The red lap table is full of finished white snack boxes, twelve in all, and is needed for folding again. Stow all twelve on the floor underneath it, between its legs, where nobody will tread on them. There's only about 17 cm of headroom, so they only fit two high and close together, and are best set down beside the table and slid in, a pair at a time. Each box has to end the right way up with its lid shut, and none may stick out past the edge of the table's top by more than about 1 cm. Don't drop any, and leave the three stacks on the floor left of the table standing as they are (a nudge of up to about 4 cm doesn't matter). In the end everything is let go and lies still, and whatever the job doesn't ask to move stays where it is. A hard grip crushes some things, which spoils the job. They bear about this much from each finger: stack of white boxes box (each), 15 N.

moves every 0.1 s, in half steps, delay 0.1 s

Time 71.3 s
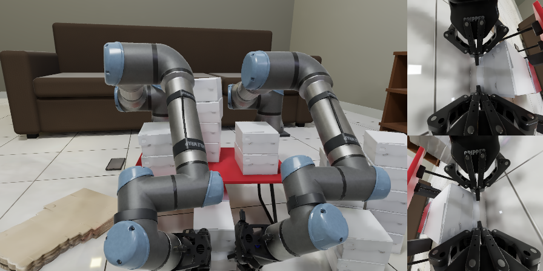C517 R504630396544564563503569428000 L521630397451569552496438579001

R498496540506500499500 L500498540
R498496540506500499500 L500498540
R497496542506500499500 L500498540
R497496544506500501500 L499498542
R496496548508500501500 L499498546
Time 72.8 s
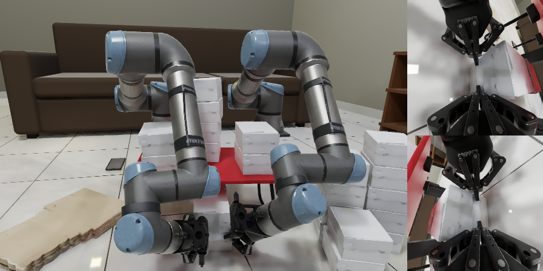C517 R503630416544557570503577436000 L520630417451569552496438579001

R499498532 L499498530
R499498530506500501500 L500500528
R498496526 L500500526
R498496524 L501500522
R499496522504500499500 L501498520
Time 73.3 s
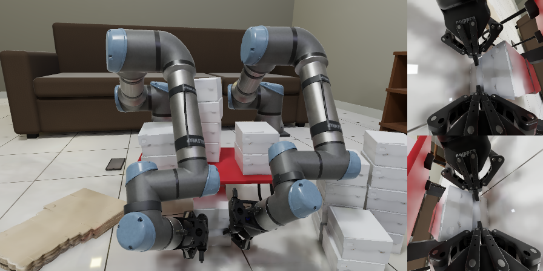C517 R503630421544555571503578438000 L520630422451569552496438579001

R499496520 L501498518
R500498514 L500498512
R500498512 L500498512
R500498512 L500498510
R500496512502500500500 L500498510
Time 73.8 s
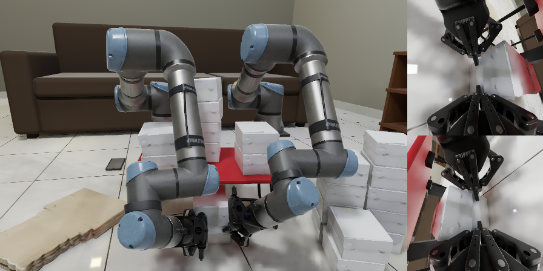C517 R502630424544553572503579439000 L520630424451569552496438579001

R498496512 L500498510
R498496510 L501500508
R498496510 L501500508
R499498508 L501500508
R501498508 L501498508
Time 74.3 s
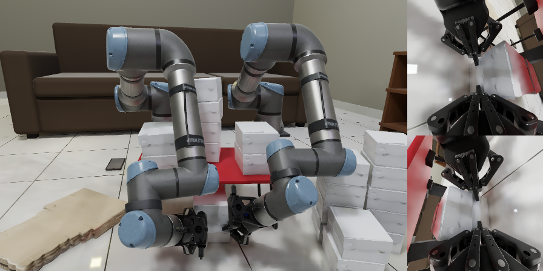C517 R502630425544553573503580440000 L520630426451569552496438579001

R501498508502500500500 L501498506
R501498508 L501498506
R499496508 L501498506
R499496508 L501498506
R498496510 L501500506
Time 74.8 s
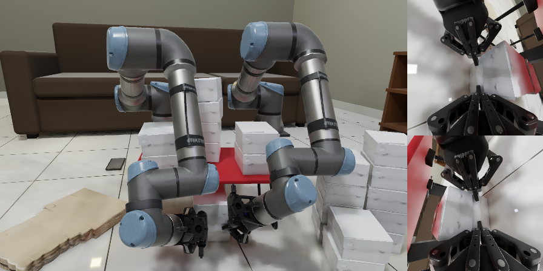C517 R502630427544553573503580440000 L520630427451569552496438579001

R499496508 L501500506
R499498508502500500500 L501500506
R499498506 L501498506
R499498504 L501498504
R499498504
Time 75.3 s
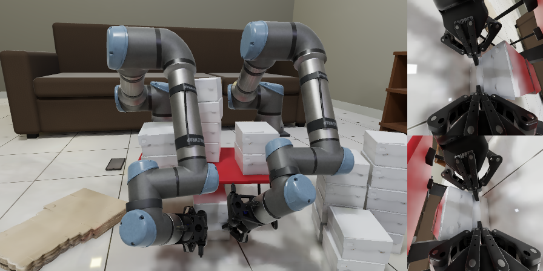C517 R502630428544552573503581441000 L520630429451569552496438579001

hold
hold
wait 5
R500496488 L502498488
R500492476 L501496478
R499490465 L501492470
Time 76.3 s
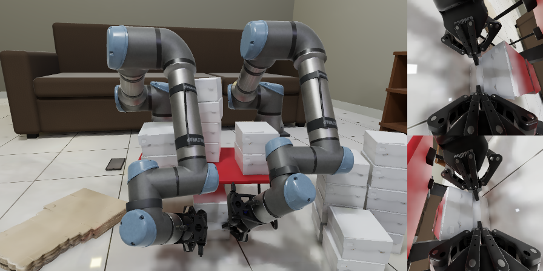C517 R502630428544552574502581442000 L520629428451570552496439579001

R499492467 L500494474
R490488472498500500500 L498492475
R486482475 L496486477
R483482481 L495486481
R478476484496500499500 L490480484
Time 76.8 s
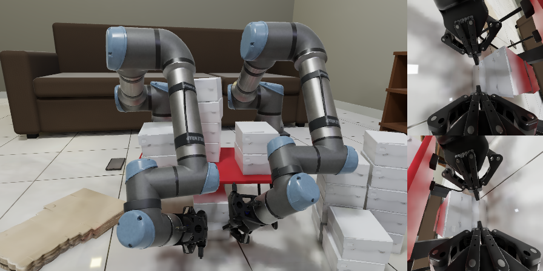C517 R502627424544552573503581441000 L520628424451570552496439579001

R476470486 L487476490500498502500
R472466487494500499500 L483470491
R469464489494500499500 L483464491
R467464491492500499500 L481462491
R467464491492500499500 L481462491498500502500
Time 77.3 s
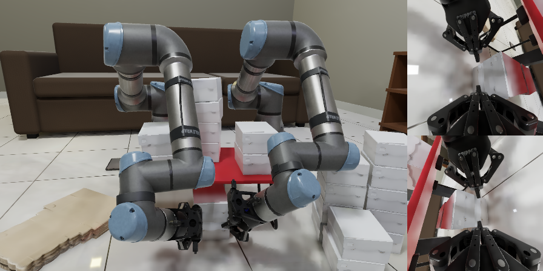C517 R498623421544554572503579439000 L519624422450570551496439579001

R467464493492500499500 L481460491
R471468491494500499500 L483464491
R471466493494502499500 L483464491498498500500
R469466493 L483464491
R469464493494502497500 L483462493498498500500
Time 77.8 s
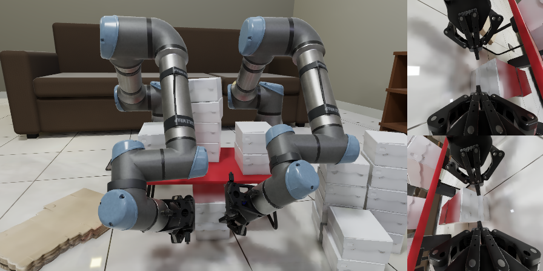C517 R494618420544556570503577436000 L516618421449570551496440580001

R467464493494500497500 L483462493
R467464491494500497500 L483462493498498502500
R467464491494500499500 L483460493
R467462491494500499500 L481460493
R471466493494500499500 L483464493
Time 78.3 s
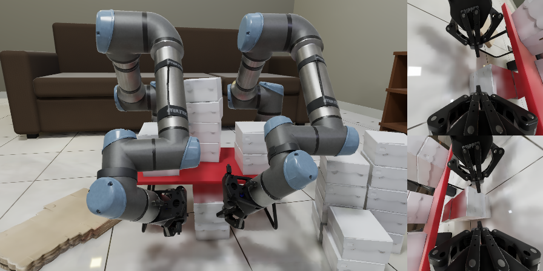C517 R490612419545557568504575434000 L514613420449570549496441580001

R471466493494500499500 L483464493498500502500
R469466493494500499500 L483464493
R469466493494502499500 L483464493
R467464493494502499500 L483462493498498502500
R467464493494502499500 L483460493
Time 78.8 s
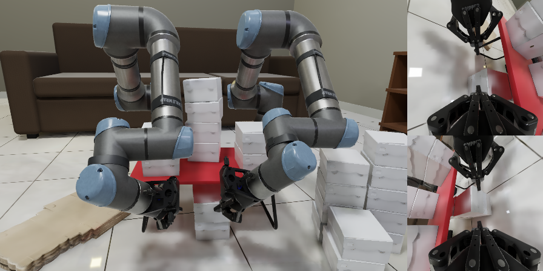C517 R485607418546559566504573432000 L512608419448571549496441581001

R467462493494500499500 L483460493
R467462493494500499500 L481460495498498502500
R469466493494500499500 L483464495
R468466495494500499500 L483464495
R468468495494500499500 L482464497498500502500
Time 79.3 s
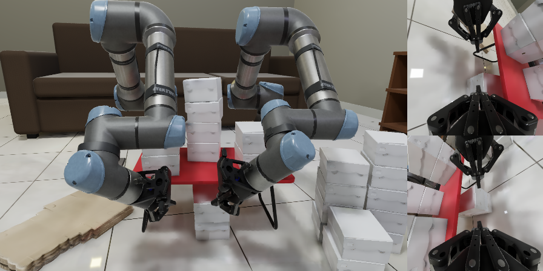C517 R481601417546561564505571430000 L510602418447571547495442581001

R468466497494500499500 L482462497
R468464497492502499500 L482460497496500501500
R466464499492502499500 L482460497
R466462499492502499500 L482460499
R466464497492500499500 L482460499
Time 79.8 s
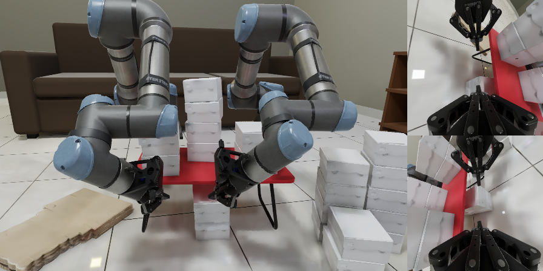C517 R477596416547563562505568427000 L508596417447571546496444582001

R470468497 L482466501498498500500
R470468499494500499500 L481466503
R467468501 L481464503
R467466503494502499500 L481464505498498502500
R465464505494502499500 L481462507
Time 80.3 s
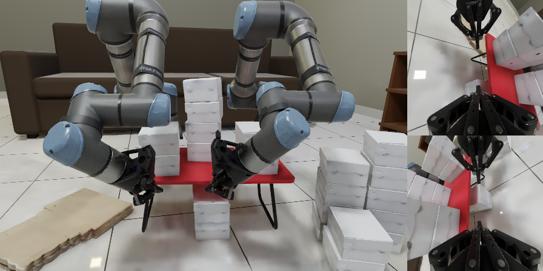C517 R472591416547565560505566425000 L506591417447572545495445583001

R465464505494502497500 L480462509
R465464505494500497500 L480462509
R465464507494500497500 L480462509498498502500
R469468505494500499500 L483466507
R468468507494500499500 L482466509
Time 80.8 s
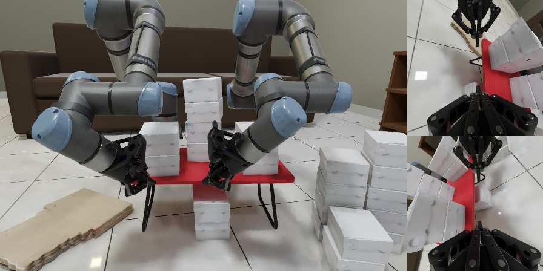C517 R467585417548566558506563423000 L503585418446572544495445584001

R468468509494500499500 L482466511
R468468509494500499500 L482466513
R466466511492500499500 L481466515498498502500
R466466511492502499500 L481464517
R466466513492502499500 L479464517
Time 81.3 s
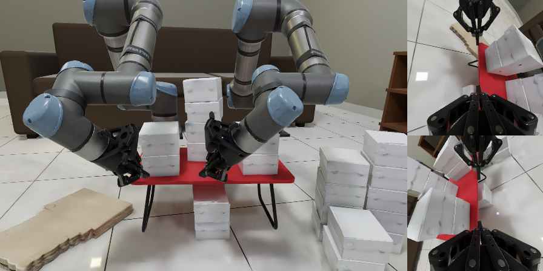C517 R463580418549567555506561421000 L501580419445572542494446584001

R464466512492502499500 L479464515
R468470509494500499500 L482468513
R468470511494500499500 L481470515498500502500
R468470513 L483470518
R467468515494500499500 L480468521
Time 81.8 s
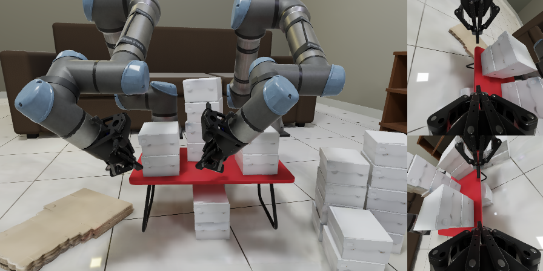C517 R458575419550569553506558419000 L499575421444572541494447585001

R467468517494500499500 L480468521498498502500
R467468517494502499500 L480468521
R467468517492502499500 L480468523
R465468517492502499500 L480468523498498502500
R469470515494500499500 L483470520
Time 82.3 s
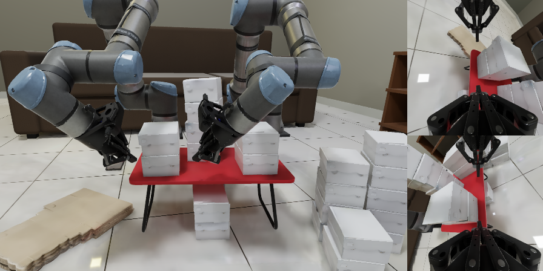C517 R454570422550570550506555417000 L496570424444572540494448585001

R469472515494500499500 L483470520
R469470517494500499500 L482470522
R467470519494500499500 L480470521498500502500
R467468519494500499500 L480470523
R467470517494500499500 L480470523
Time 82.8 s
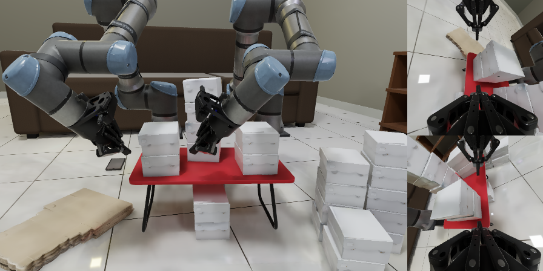C517 R449565424551572548506552415000 L494566427443572539494449586001

R475478514 L485478518
R482486509 L490486513
R489494506 L493492507
R493498503 L495496505
R496500501 L497498504
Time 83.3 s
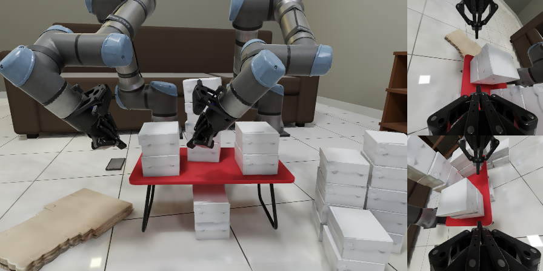C517 R446562426551573546507550414000 L492562429443572538494450586001

hold
hold
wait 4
R502506511 L499508508
R503512521 L499514518
R505518529 L498520528
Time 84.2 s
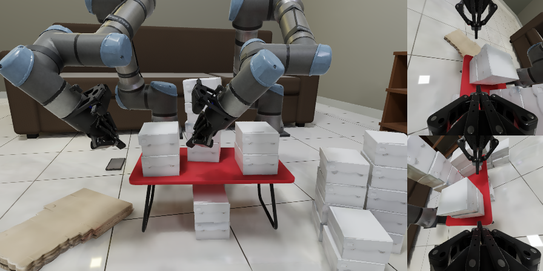C517 R446562426551573546506550414000 L492562430443572539494449586001

R505522535 L496524536498498500500
R506524537 L496524538
R506526539 L496524540
R508526542 L495524542
R506522537 L496522538
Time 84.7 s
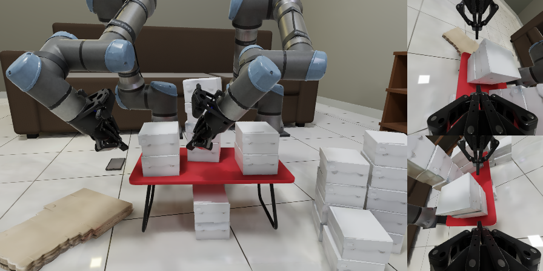C517 R446566432551573546506550414000 L491566435443573538494450586001

R508522538 L496522538
R508522538 L496522538
R508524538 L496524538
R508524540 L496524540
R508526540 L496524540
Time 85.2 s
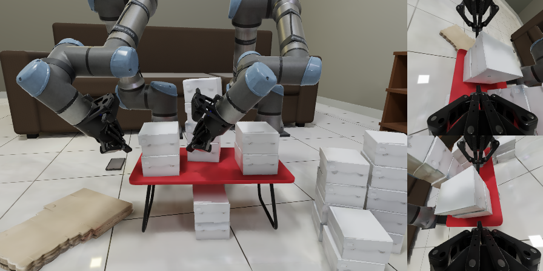C517 R447569438551573546506550414000 L491570440443573538493450586001

R508524540 L496524540
R508524538 L496522538
R507522535 L496522536
R506518527 L498516528
R506516525 L496514526
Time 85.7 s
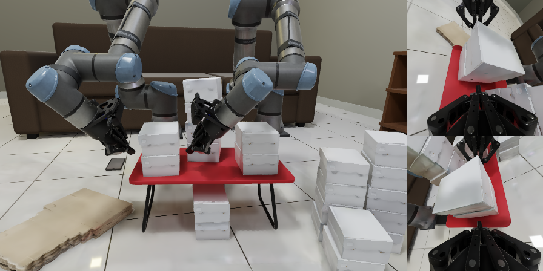C517 R448573443551573546506550414000 L490573446443573538493450586001

R507514521 L496514524
R509512522 L494512523
R509512520 L495512521
R509512520 L495512519
R507510517 L495510517
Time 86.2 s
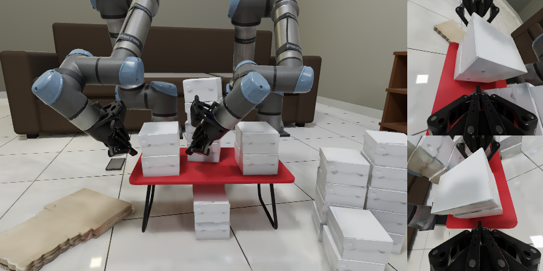C517 R448575447551573546506550414000 L490576450443573538493450586001

R506508513 L496508514
R509506509 L494506511
R511504508 L491504509
R511502506 L489502506
R513502506 L487502504
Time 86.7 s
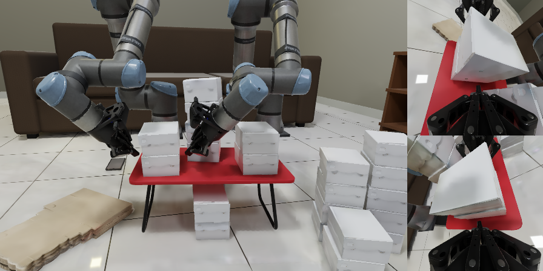C517 R449577449551573546506550414000 L489577452443573538493450586001

R514502504 L489502504
R512502504 L489502504
R512502504 L489504504
R510502504 L491504503
R510500502 L491504503
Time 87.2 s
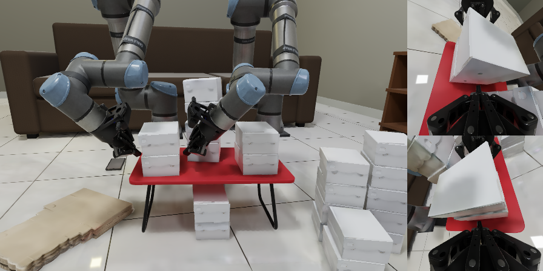C517 R451577450551573546506550414000 L488577452443573538493450586001

R510500502 L492502501
R510500500 L492502501
R510500500 L492502501
R510500500 L492502499
R510500500 L490500498
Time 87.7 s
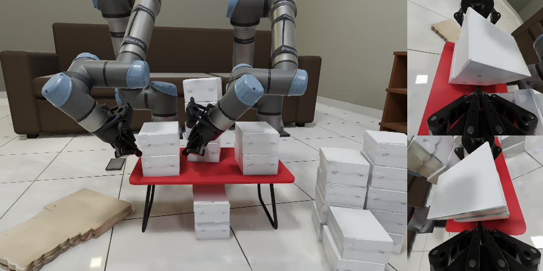C517 R452577450551573546506550414000 L486577453443573538493450586001

R510498500 L490500498
R510498500 L490500498
R510498500 L490500498
R510498500 L494500499
R508500499 L496502499
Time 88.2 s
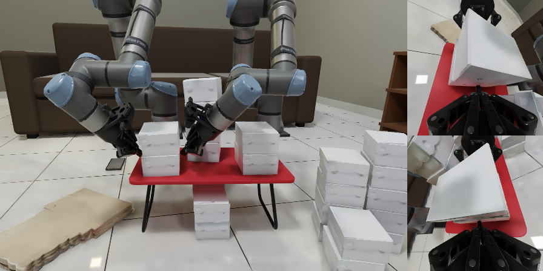C517 R453577450551573546506550414000 L485577453443573538493450586001

R506500499 L496502499
L498502498
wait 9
R504488501 L498488500
R504476501 L498476500
R504464501 L498464500
R504462499 L498460500
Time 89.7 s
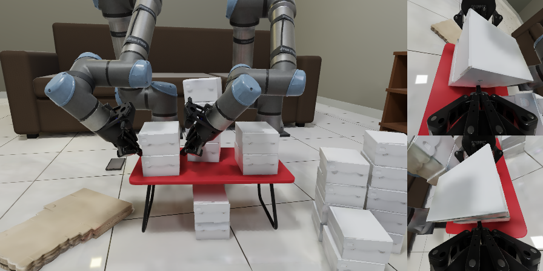C517 R453576450551573546506550414000 L485577452443573538493450586001

R504470499 L498468500
R504480499 L498478500
R504488499 L498486500
R504494499 L498492500
R504496499 L498494500
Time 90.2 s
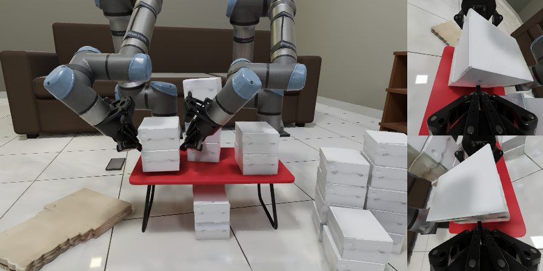C517 R453573450551573546506550414000 L485573452443573538493450586001

R504496499 L498494500
R504498499 L498494500
R504498499 L498494500
R504498499 L498496500
R504498499 L498496500
R504498499 L498496500
R504498499 L498496500
R504498499 L498496500
R504498499 L498496500
R504498499 L498496500
R506498487 L500496488
R508498475 L502496476
R510496463 L504494464
R513498457 L505496458
R513498454 L506496452
R514498452 L506498450
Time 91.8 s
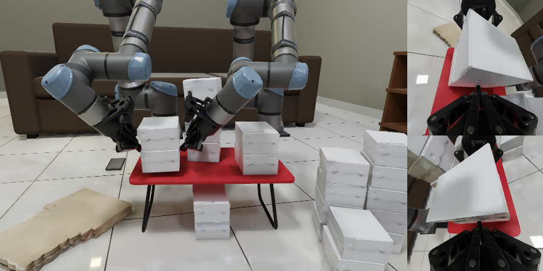C517 R454572447551573546506550414000 L485572449443573538493450586001

R514498450 L506498450
R513498457 L505498458
R513498457 L507498459
R513498457 L507498459
R515498456 L507498455
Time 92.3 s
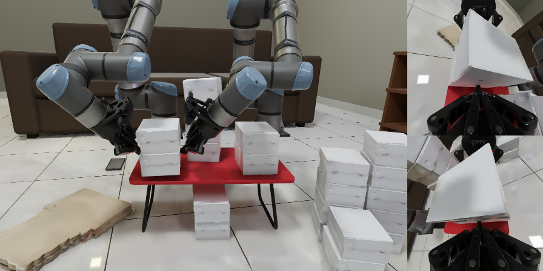C517 R455572440551573546506550414000 L486572442443573538493450586001

R515498454 L508498453
R514498452500502498500 L508498451
R514498450 L506498450
R514498450 L506498450500502500500
R513498457 L505498458
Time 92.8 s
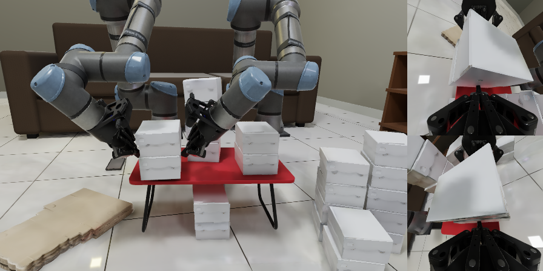C517 R456572433551573546506550414000 L487572435443573538493450586001

R515498458 L507498459
R515498458 L507498459
R515500456 L507498455
R516500452 L508498453
R516500452 L508498451
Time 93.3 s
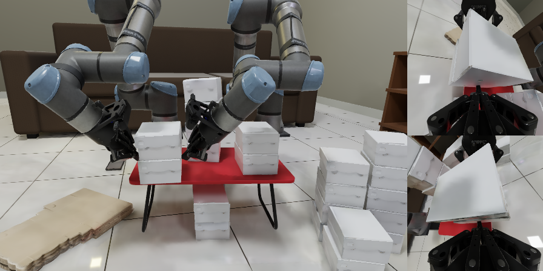C517 R457572427551573546506550414000 L488572429443573538494450586001

R514498450500502498500 L506498450
R514498450 L506498450
R513498457 L505498458
R515500458 L507500459500502502500
R515500458 L507500459
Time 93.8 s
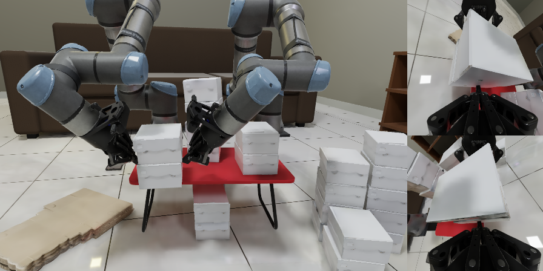C517 R458572420552573545505550414000 L489572422443573538494450586001

R515502456 L507502455
R515502454 L508502453
R516502452500502500500 L508502451
R515502454 L507502455
R515506456 L507506455
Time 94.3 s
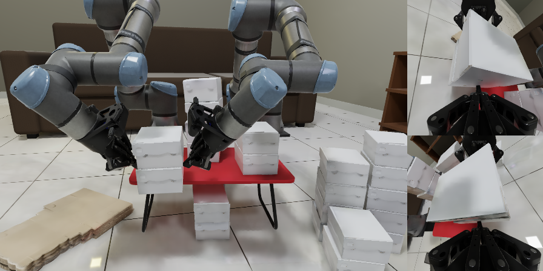C517 R459572414552573545505550413000 L490572415443573539495450587001

R515510456 L507510457500502500500
R515516456 L507514457
R514514466 L505512466
R513520468 L505520468
R513524472 L504524472
